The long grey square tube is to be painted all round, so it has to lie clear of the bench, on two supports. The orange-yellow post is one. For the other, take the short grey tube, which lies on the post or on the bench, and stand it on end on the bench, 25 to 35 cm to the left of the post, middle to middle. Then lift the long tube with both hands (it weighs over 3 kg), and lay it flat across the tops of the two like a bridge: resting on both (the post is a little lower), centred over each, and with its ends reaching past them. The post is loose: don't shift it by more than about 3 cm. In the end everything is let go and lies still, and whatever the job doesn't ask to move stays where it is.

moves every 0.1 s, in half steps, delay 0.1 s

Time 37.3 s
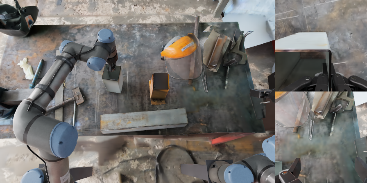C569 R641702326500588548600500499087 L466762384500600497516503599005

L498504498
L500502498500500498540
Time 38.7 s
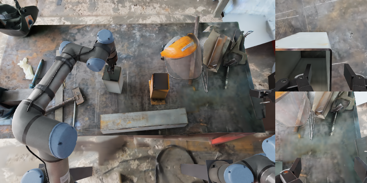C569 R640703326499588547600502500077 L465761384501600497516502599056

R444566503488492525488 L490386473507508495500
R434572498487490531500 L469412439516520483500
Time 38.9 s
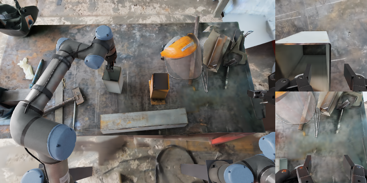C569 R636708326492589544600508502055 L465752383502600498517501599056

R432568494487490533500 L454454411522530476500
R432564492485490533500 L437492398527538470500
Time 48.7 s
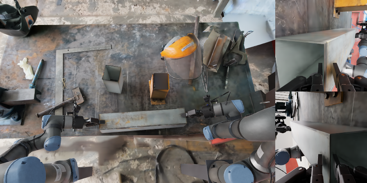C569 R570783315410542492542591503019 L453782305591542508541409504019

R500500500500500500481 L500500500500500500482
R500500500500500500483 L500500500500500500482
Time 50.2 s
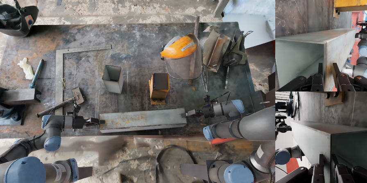C569 R570783315409542492542591503015 L453782305591542508541409504018

R500442502500502500490 L499440508502502502490
R498420502 L499420512
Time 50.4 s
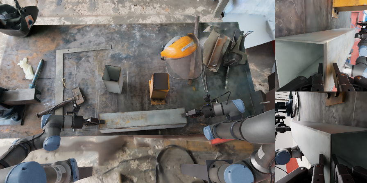C569 R570780315410542492542591502015 L453779305591542508541409505018

R497392508502504500490 L498392524502504502490
R495380512502504502490 L495382530500504500490
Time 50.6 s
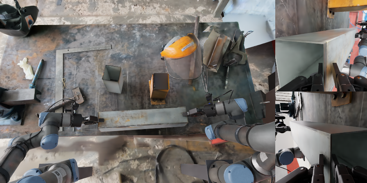C569 R570773315410542493542591502015 L453772306590542507542409504018

R494372524504506502490 L494372546502506500490
R493378528502506502490 L493378552502506500490
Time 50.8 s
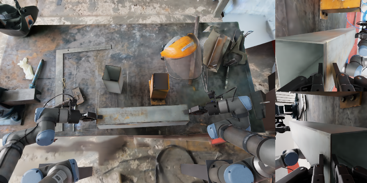C569 R570763316410542494542591501015 L452761309590542506542409504018

R493382537502506502490 L492382566502508502490
R490388543502506502490 L492388572500508502490
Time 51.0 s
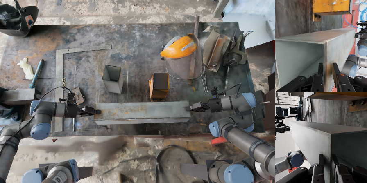C569 R569752318409542496542591501015 L451750314590543504543410502018

R487398553502508504490 L490396583502508502490
R487404557504508502490 L490404589502508502490
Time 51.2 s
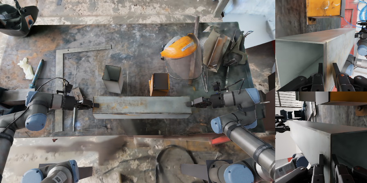C569 R569743323409542498542591500015 L451740321590543502543410501018

R486416565502508504490 L489414599502508502490
R484420569502508502490 L488420605500508502490
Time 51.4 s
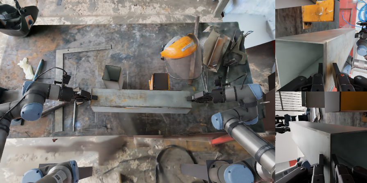C569 R567735328409541501541591499015 L449732329590544500544410500018

R483436575502510504490 L486436613500508502490
R481446577502510502490 L485444619500510502490
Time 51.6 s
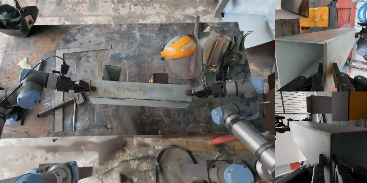C569 R566729334409540503540591497015 L448725339589545497545411499018

R480466583502510504490 L487462625500510502490
R480476585502510504490 L486474629502512502490
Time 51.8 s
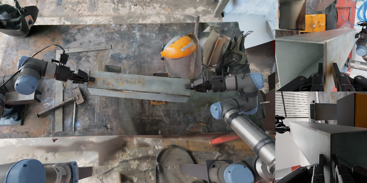C569 R565725341409540506540592496015 L447720350589545494545411498018

R481500577504510504490 L489498618502510500490
R482512565504508502490 L490512606502510500490
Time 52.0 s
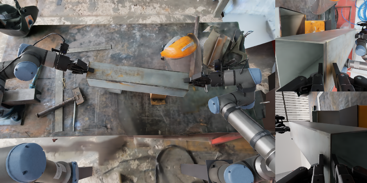C569 R563724349408539509539592495015 L446718361588546491546411496018

R486530545502506502490 L493530572500506502490
R489534533 L495536554
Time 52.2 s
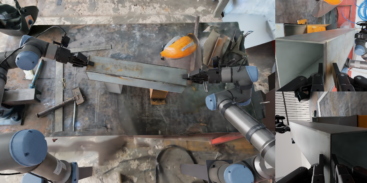C569 R562727354409539512538592494015 L445720370588546489546411494018

R493530515 L498536524
R495524508 L501530514
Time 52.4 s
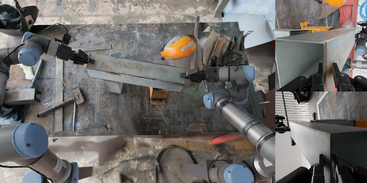C569 R561731357409538513538592493015 L444724374588547488547412494018

R498506502 L502514504
L502506502
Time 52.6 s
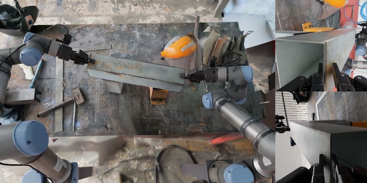C569 R561733358409538513538592493015 L444726375587547488547412494018

R498492500
R498492500
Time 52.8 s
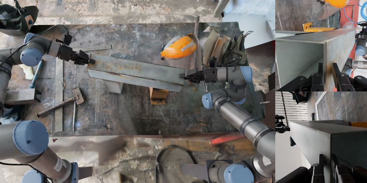C569 R561734358409538513538592493015 L444727375587547488547412494018

R498492500
R498490498
R498490498
R498490498
R498494500 L502502502
R498498500 L502506500
R498500500 L502510500
